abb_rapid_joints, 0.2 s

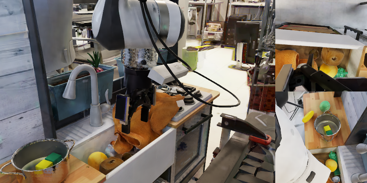R joints 5 45 -12 -113 30 153 -38, 572 -69 91, -1 10 -100, -12 99 10, 89. Camera 198 387 430, 58 -72 -37, -78 -63 0
MoveAbsJ [5.2,44.7,-11.9,-113.1,30.4,153.4,-37.8], vmax, fine, tool0;
g_MoveTo 88.5;

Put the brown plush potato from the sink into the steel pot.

MoveAbsJ [5.3,51.9,-11.7,-103.6,30.1,151.0,-34.9], vmax, fine, tool0;
